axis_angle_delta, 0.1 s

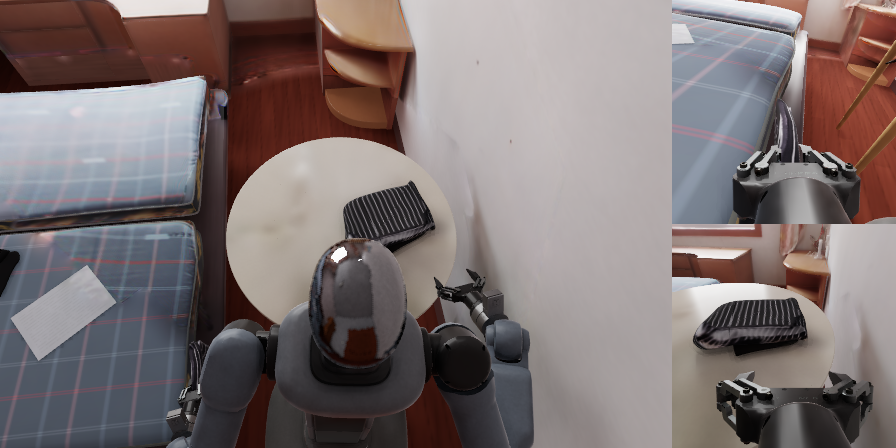R 302 -326 481, 79 22 -57, 27 -96 0, 103. L 43 484 151, 80 14 -58, 25 -96 12, 25. Camera -145 36 1622, 47 -1 -88, 1 -100 2

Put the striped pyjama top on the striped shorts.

left position: 0.0 0.0 0.0; gripper: 0.0
